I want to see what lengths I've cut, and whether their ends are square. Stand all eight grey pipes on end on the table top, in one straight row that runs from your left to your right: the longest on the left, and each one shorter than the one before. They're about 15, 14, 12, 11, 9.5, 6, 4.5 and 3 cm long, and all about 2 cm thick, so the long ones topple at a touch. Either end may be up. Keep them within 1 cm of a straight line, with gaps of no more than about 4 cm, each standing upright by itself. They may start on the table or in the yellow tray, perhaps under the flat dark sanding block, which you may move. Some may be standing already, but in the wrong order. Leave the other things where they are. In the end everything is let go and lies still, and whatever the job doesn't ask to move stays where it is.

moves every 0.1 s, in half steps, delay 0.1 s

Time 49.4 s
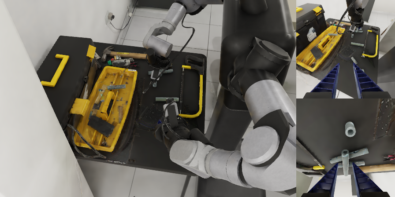C552 R521758505511594533404500529039e550662521 L518707389480550584597500523037e564617305

hold
hold
hold
R501512502
R502524506
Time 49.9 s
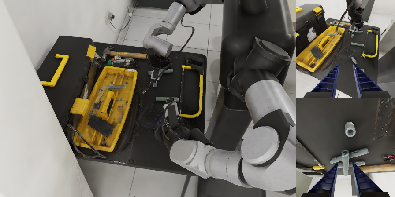C552 R521758505510594533404500530039e549661520 L518707389480550584597500523037e564617305

R503530503
R503528503
R502522499
R502516499
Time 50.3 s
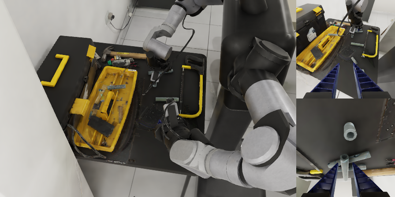C552 R521763506510594533405500530039e550663519 L518707389480550584597500523037e564617305

R501510498498500501470
R501504498500500500470
R500500500500500500484
R500500500500500500489
